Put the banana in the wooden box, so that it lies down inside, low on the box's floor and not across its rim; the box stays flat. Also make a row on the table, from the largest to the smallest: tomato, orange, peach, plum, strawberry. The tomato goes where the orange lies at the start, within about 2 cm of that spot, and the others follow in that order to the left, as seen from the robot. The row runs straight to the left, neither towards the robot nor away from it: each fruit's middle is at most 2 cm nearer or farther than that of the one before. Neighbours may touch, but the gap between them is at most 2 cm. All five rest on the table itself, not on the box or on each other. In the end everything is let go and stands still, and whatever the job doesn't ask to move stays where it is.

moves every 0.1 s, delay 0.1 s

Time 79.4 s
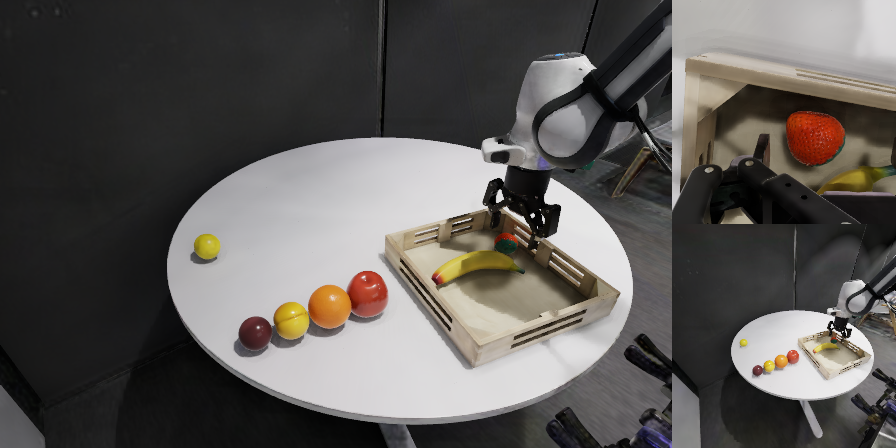C534 R588626415500600499552499415088e633479347

R495519510
R495517510
R495514510
R495512510
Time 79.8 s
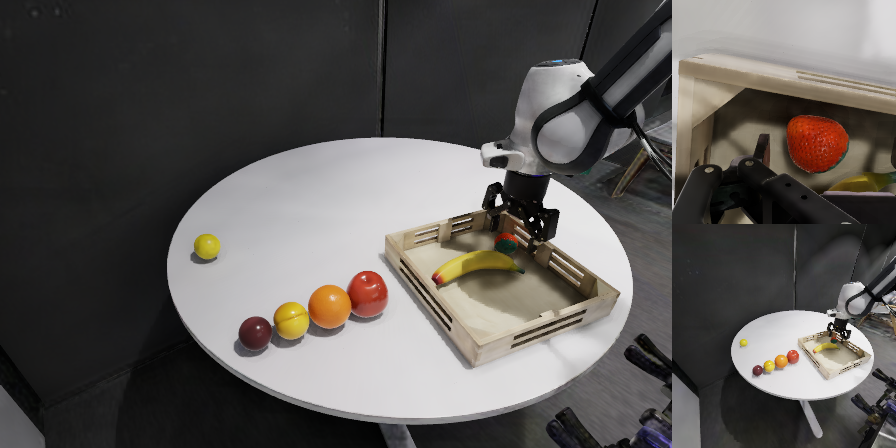C534 R588629415500600499552499415088e632481348

R495510510
R495509508
R496507505501501500460
R498504503500501500460
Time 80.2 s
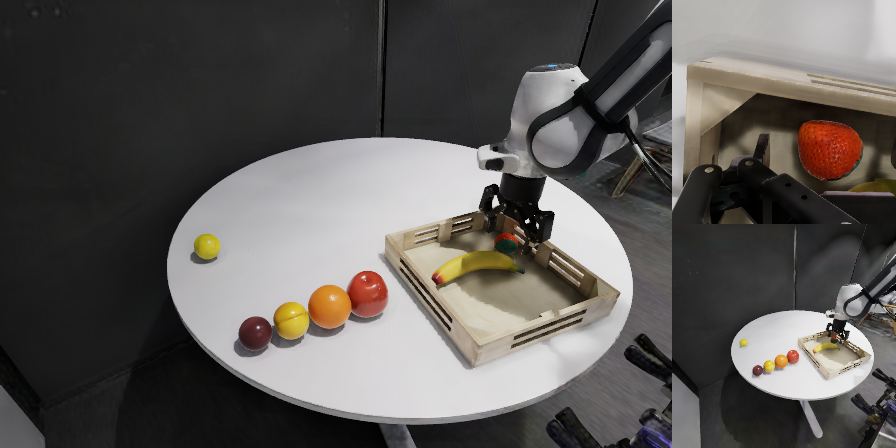C534 R587631417500600500551500414085e631482349

R500501501500501500460
R501499500500500500460
R502498499500500500460
R501498499500500500460
